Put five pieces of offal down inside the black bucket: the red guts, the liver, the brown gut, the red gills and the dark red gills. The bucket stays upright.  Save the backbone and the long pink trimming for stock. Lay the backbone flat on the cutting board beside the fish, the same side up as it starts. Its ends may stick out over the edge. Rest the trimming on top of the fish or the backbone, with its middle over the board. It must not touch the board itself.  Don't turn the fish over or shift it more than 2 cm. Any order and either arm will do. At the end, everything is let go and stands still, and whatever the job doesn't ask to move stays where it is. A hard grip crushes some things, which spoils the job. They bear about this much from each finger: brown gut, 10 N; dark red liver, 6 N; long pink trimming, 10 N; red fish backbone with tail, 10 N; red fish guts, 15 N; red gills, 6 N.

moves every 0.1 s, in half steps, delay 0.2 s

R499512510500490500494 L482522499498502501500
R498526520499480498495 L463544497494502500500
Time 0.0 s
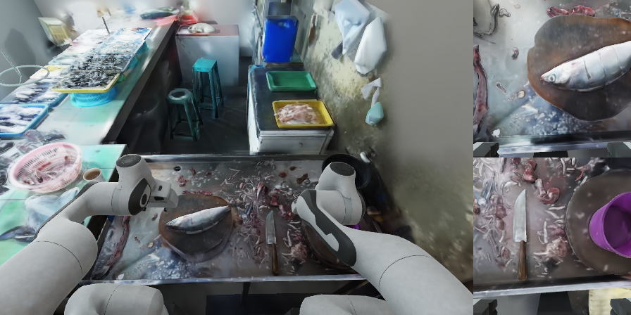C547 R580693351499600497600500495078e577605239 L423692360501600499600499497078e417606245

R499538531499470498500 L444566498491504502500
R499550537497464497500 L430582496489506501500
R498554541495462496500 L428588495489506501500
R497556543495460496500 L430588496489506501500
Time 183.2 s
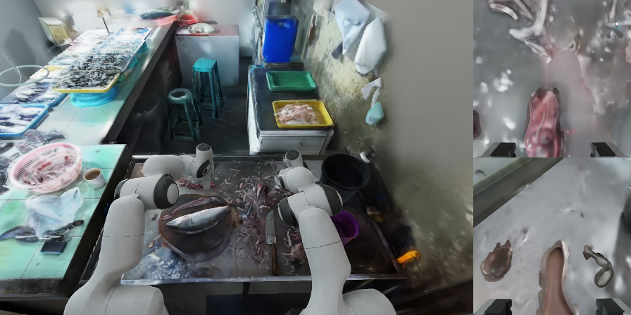C547 R604768466536589528562500422059e568670350 L462768451500600500505500400054e426656355

hold
hold
R502502499
hold
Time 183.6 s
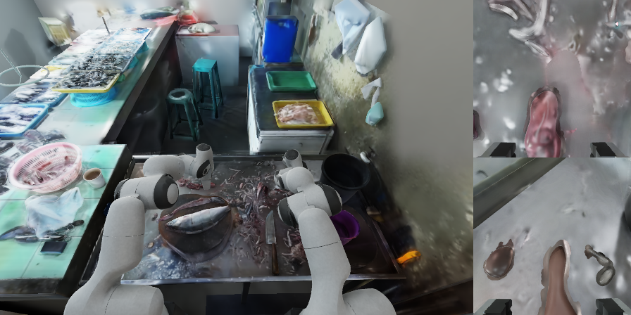C547 R603768467536589529562500422059e568670350 L462768451500600500505500400054e426656355

hold
hold
hold
hold
R511514503498502499500
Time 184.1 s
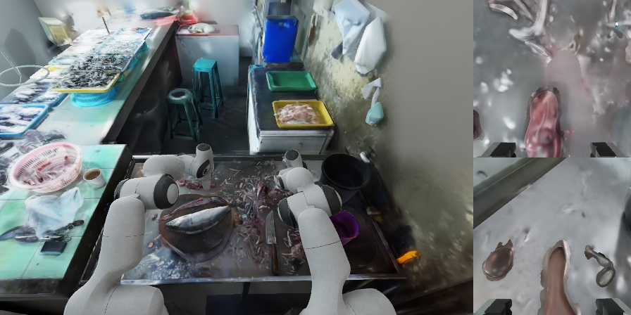C547 R603768467537588529562500422059e568671350 L461768451500600500505500400054e426656355

R522526511498506499500
R528540517500510500500
R529544521499510502500
R527542523498510501500
R518536522498506501500
R509530519
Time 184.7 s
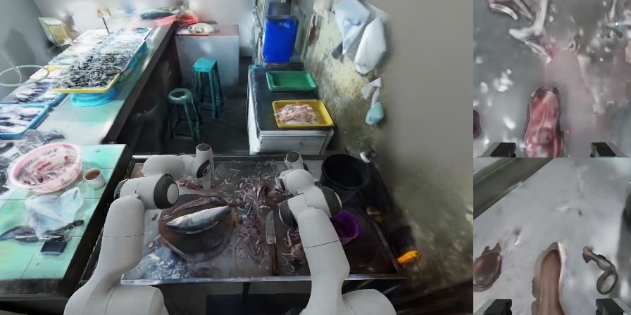C547 R607774467538588528559500419059e570676351 L461768451500600500505500400054e426656355

R504524516
R502520513
R503518511
R503514509
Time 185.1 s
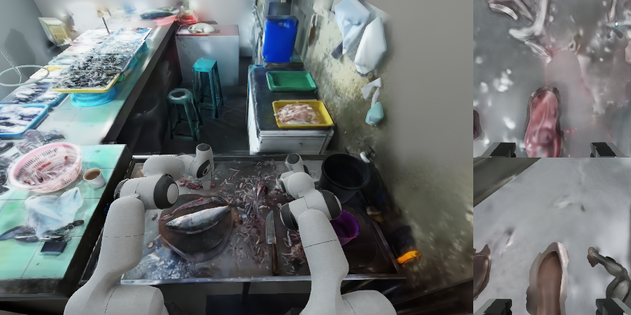C547 R608778468538588528559501419059e572681351 L461768451500600500505500400054e426656355

R504512507
R504508507
R505506506
R505504506
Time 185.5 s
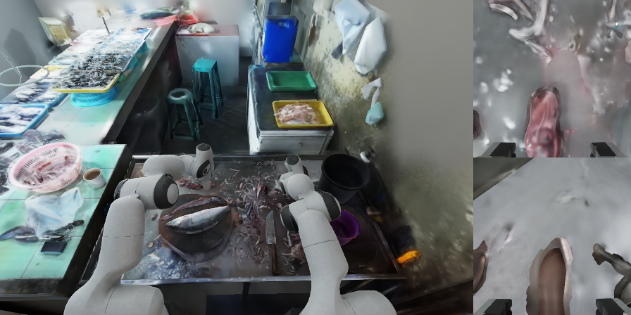C547 R608780469538588528559501419059e572684351 L461768451500600500505500400054e426656355

R505504506
R505502506
R505502506
R505500506496504501500
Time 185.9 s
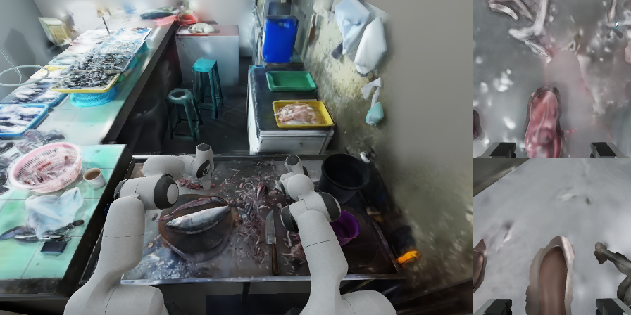C547 R608781469538588529559501419059e573685351 L461768451500600500505500400054e426656355

R505500506496504501500
R503498505
R503500505
hold
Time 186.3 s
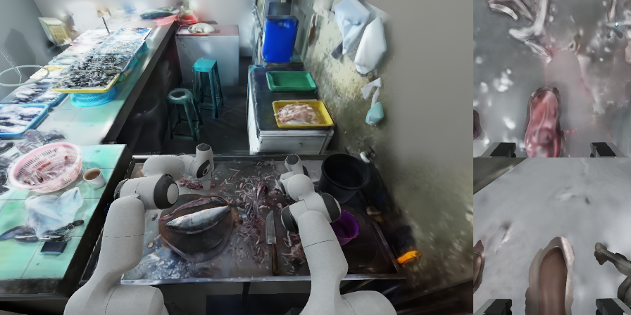C547 R609781469538588527558500418059e573686351 L461768451500600500505500400054e426656355

hold
hold
hold
hold
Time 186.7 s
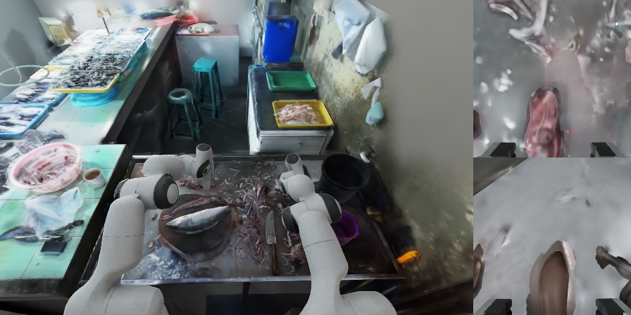C547 R609781470538589526557500418059e574687351 L461768451500600500505500400054e426656355

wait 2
R499498498500500500473
R499498498500500500473
R499498498500500500488
hold
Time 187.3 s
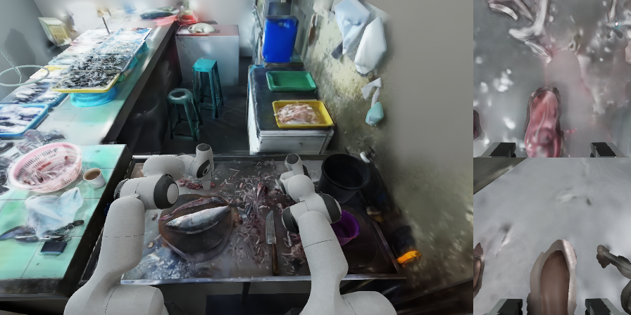C547 R609781470538589526557500418029e574687351 L461768451500600500505500400054e426656355

hold
hold
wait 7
R499498498500500500514
R498498499500500500514
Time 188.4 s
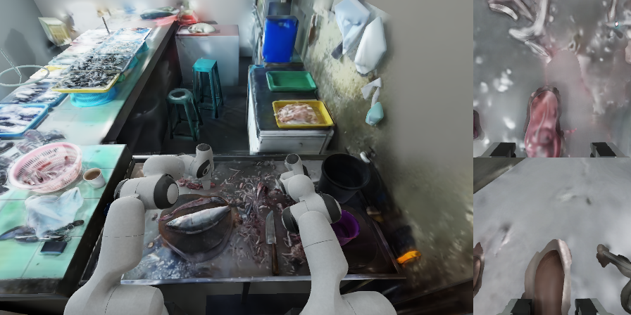C547 R609781470538589526557500418030e574687351 L461768451500600500505500400054e426656355

R500498500500498500508
hold
hold
hold
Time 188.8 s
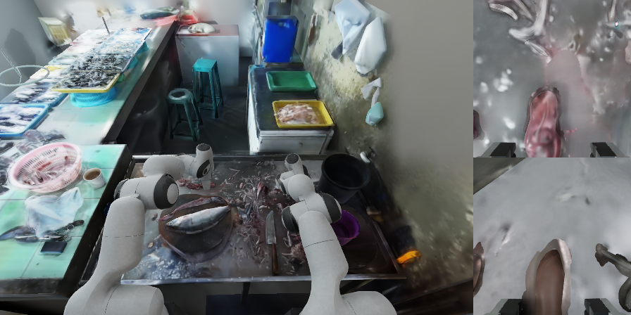C547 R608781469538589526557499418043e574686351 L461768451500600500505500400054e426656355

R499502502500500500488
R499502502500500500488
hold
hold
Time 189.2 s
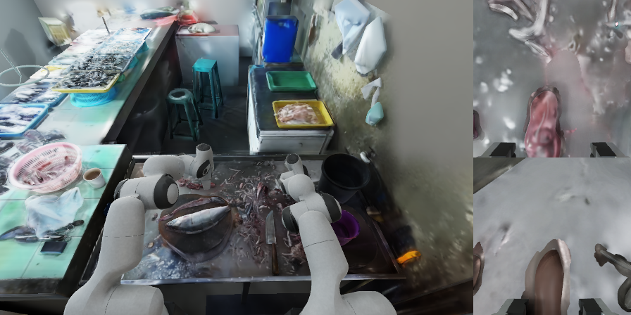C547 R609781469538589526557499418029e574686351 L461768451500600500505500400054e426656355

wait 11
R498492499
R497484497
R492466493
R488448490
R491450489
R496462484
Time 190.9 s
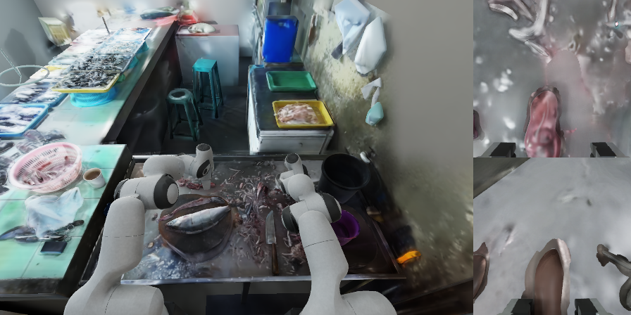C547 R607779470538589527558500418029e573685351 L461768451500600500505500400054e426656355

R502476480
R504488478
R504492480
R505494483
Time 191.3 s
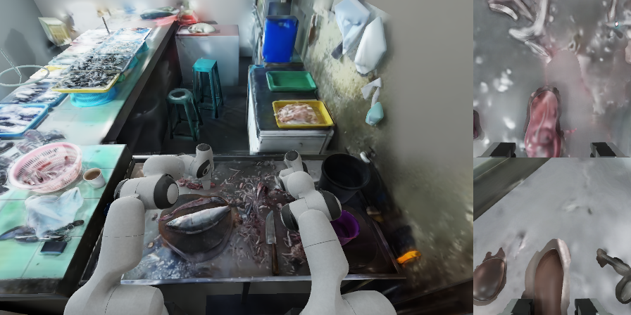C547 R606775471537589527557501418029e572681351 L461768451500600500505500400054e426656355

R507500483
R511506484
R510508488
R506508493
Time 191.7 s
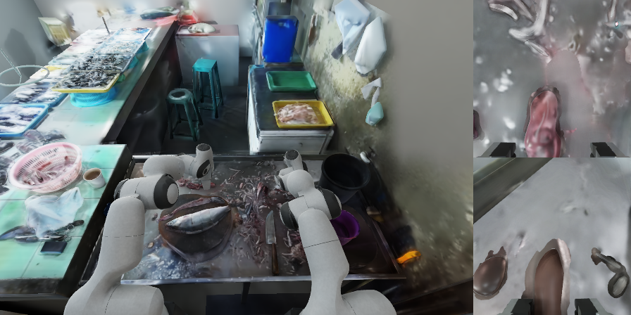C547 R606773469538589526557500418029e571678351 L461768451500600500505500400054e426656355

R502504501
hold
R498500506
R498500506
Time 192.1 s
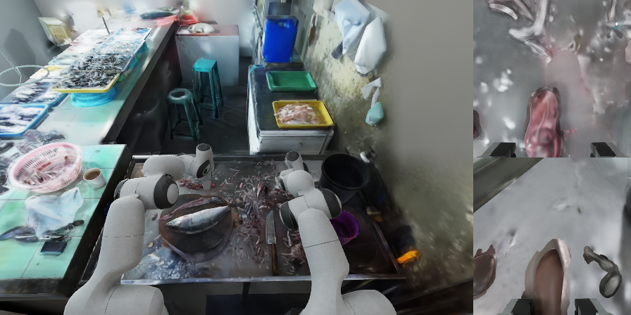C547 R607774468538589526557499418029e571678351 L461768451500600500505500400054e426656355

R499500504
R501500504
R501500504
R501500504
R501500504
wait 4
R502504501
R502504501
R500504500
R499504502
R499504502
hold
hold
hold
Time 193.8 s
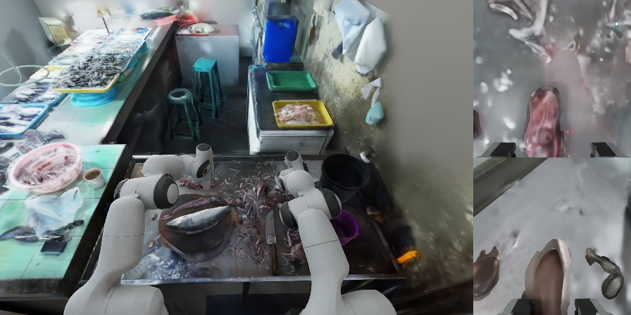C547 R607774468538589526557500418029e571678351 L461768451500600500505500400054e426656355

hold
hold
hold
R499468498
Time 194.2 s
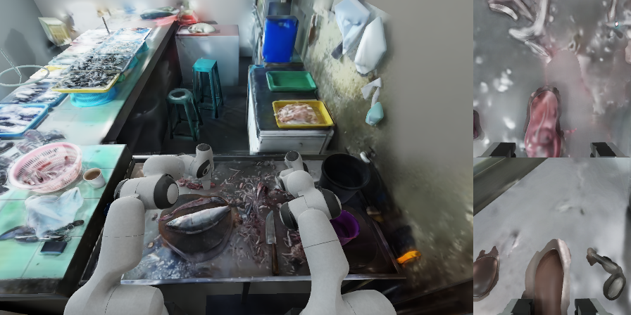C547 R607774469538589527558500418029e571677351 L461768451500600500505500400054e426656355

R499438498
R497394495
R497356491
R489338476496498501500
R479334460493496502500
R468356447488480505500
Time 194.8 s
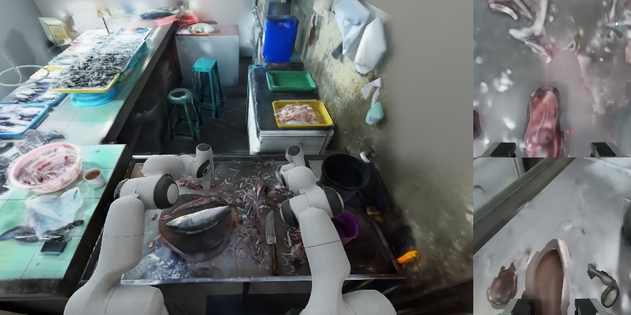C547 R607758473539588529557502418029e570670350 L461768451500600500505500400054e426656355

R463378437484466510500
R456398430483456514500
R451408427483452516500
R447412426484448518500
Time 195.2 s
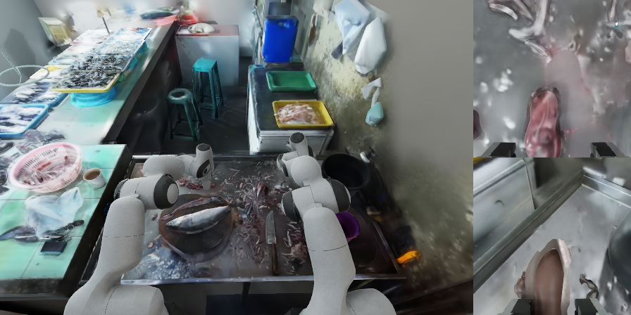C547 R604737471534589531567500426029e569653346 L461768451500600500505500400054e426656355

R445414425484446518500
R456420424486444519500
R467426423486444519500
R483438424486444519500
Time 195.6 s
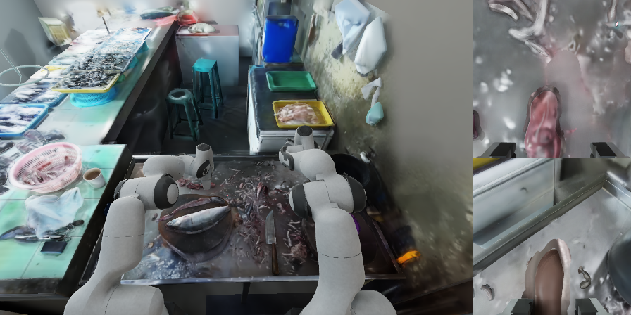C547 R599725466521593532583500445029e574640340 L461768451500600500505500400054e426656355

R497446426486446519500
R512458431487446517500
R524466434489444517500
R540478437489444517500
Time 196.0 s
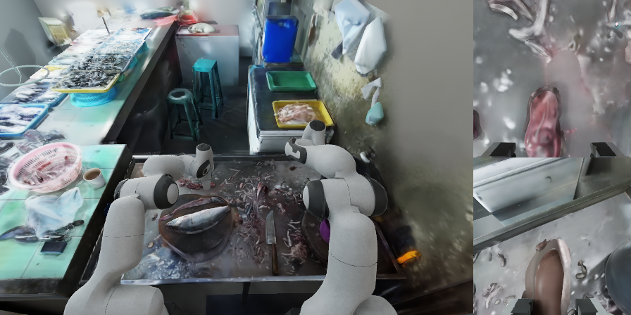C547 R602717460506596529594504467029e581631335 L461768451500600500505500400054e426656355

R551486440489444517500
R533490453493460515500
R533492460493460515500
R536492465493456515500
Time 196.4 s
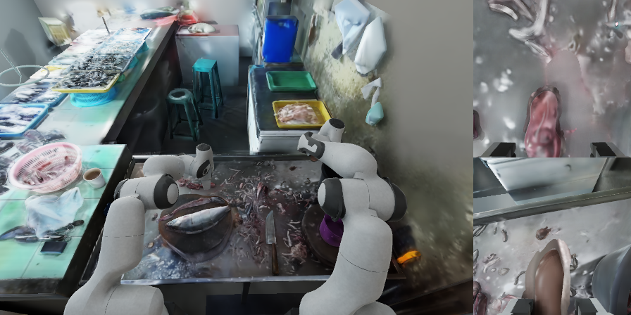C547 R613715453494597523599508491029e590628331 L461768451500600500505500400054e426656355

R521492473496462513500
R537492475496462513500
R544494478495458515500
R531498486496464513500
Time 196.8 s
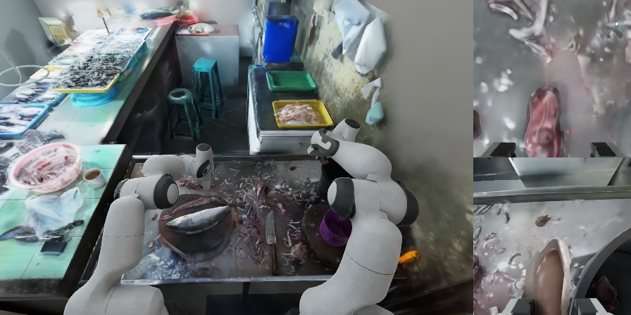C547 R622714448486598517599513507029e596628330 L461768451500600500505500400054e426656355

R541500487495462515500
R547504489495456515500
R531504495498464514500
R537504496498464514500
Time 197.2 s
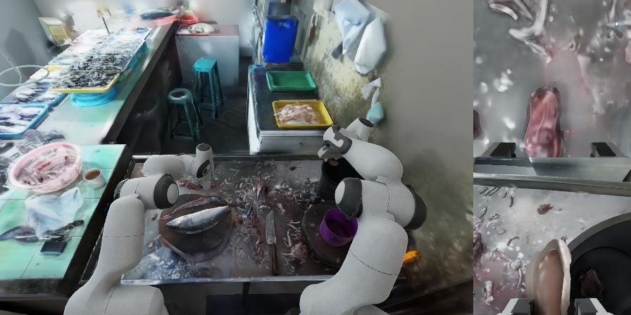C547 R631713443479597510595518524029e602631330 L461768451500600500505500400054e426656355

R535504496498464514500
R532502497498464514500
R520502504498472512500
R515502505499476510500
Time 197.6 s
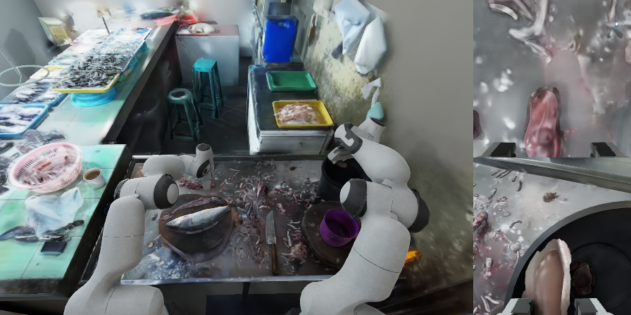C547 R640713440473596503590524538029e607635331 L461768451500600500505500400054e426656355

R510502507500476508500
R508500507500478508500
R507500506500480506500
R505500506500482506500
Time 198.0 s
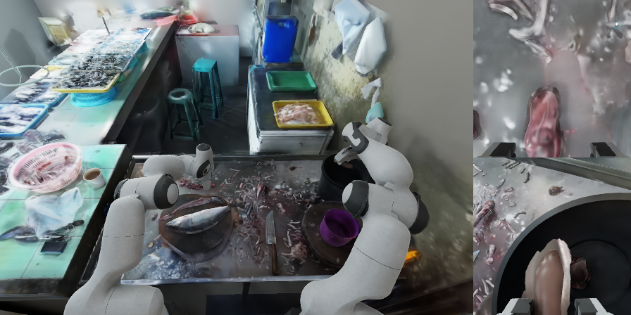C547 R645714439470595499585527545029e611640333 L461768451500600500505500400054e426656355

R503502505501482504500
R503502505501482504500
R503500505501482504500
R498500506501484504500
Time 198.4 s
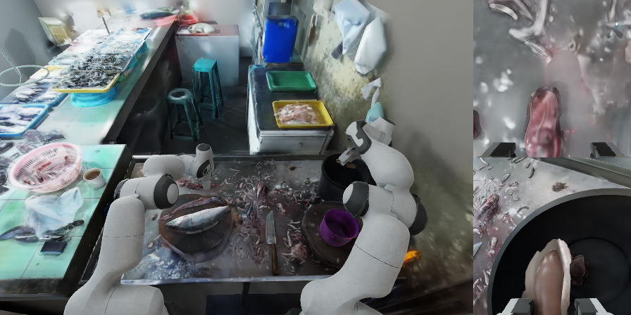C547 R648714439468595496582529550029e613644334 L461768451500600500505500400054e426656355

R494500507501488504500
R489500509501490502500
R484500510501492502500
R483500509501492502500
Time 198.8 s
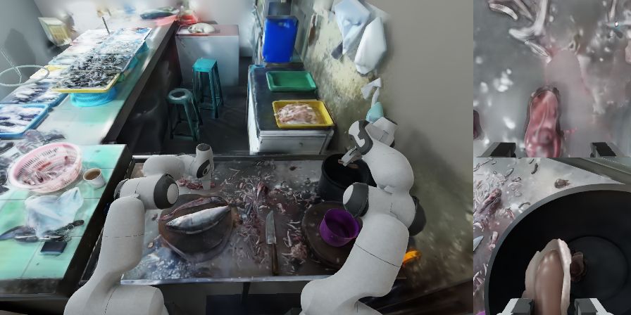C547 R651714438468595495580530552029e614646335 L461768451500600500505500400054e426656355

R481500507501492502500
R486500506501494502500
R491500503
R496500501
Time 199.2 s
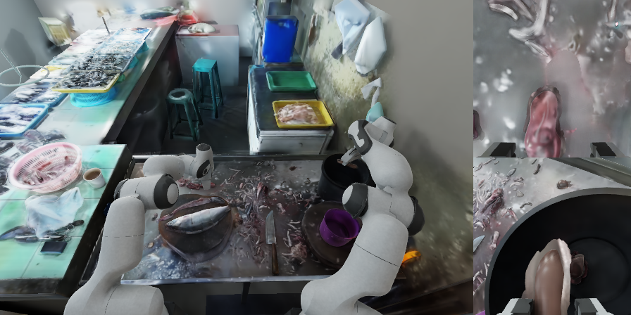C547 R649714439467594494578531554029e614647335 L461768451500600500505500400054e426656355

hold
hold
hold
R500530500
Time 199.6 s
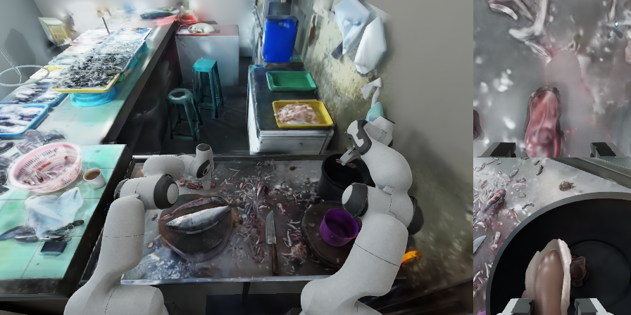C547 R648714439467594494577531555029e614648336 L461768451500600500505500400054e426656355

R500560500
R500558500
R501574502
R503582503
R501592504
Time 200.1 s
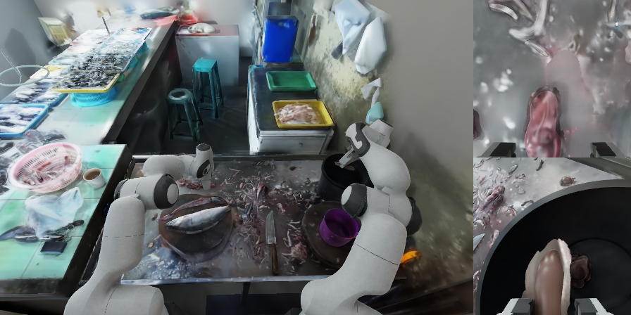C547 R648721439466594492577533555029e615651337 L461768451500600500505500400054e426656355

R501574502
R501578502
R501580502505502497500
R501590504505502497500
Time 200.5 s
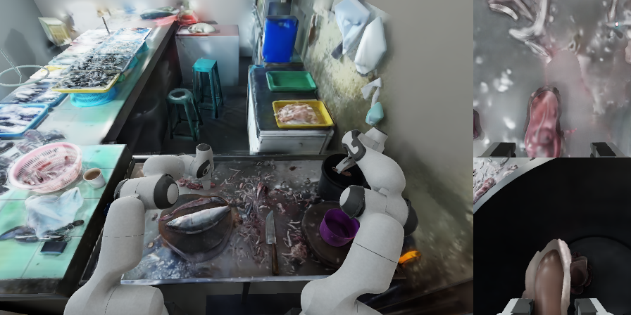C547 R648733439465593492577533555029e616655338 L461768451500600500505500400054e426656355

R499572502
R499578504
R499580504503502497500
R498590506504502495500
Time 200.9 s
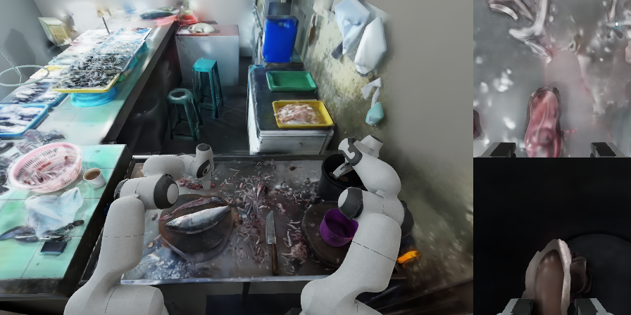C547 R648745439465593492577533555029e616660339 L461768451500600500505500400054e426656355

R500572506506502495500
R502572509506502495500
R503570511506502495500
R503562511506502495500
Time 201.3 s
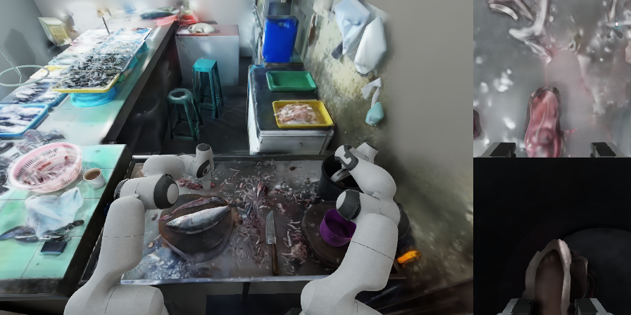C547 R648756438465593492577533555029e617666340 L461768451500600500505500400054e426656355

R504558514506502495500
R504544516506502495500
R504534516506502495500
R504522516506502495500
